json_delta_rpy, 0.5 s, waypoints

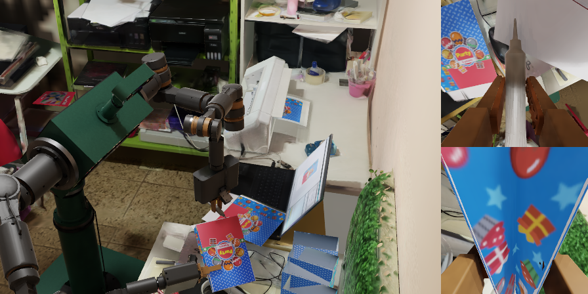R 641 -169 137, 73 68 1, 34 -37 86, 23. L 562 8 195, 0 0 -100, -40 -92 0, 15. Base. Camera 1088 -1112 1283, -34 74 -58, 91 42 0

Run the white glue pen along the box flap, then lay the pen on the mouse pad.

{"right": {"position": {"x": 0.1, "y": -0.1, "z": -0.1}, "grip": 0.00}, "left": {"position": {"x": 2.0, "y": -2.2, "z": -3.4}, "rotation": {"roll": -0.1, "pitch": -0.1, "yaw": 0.0}, "grip": 0.00}, "base": {"forward": 0.1, "left": 0.1, "turn_left": 0.0}}
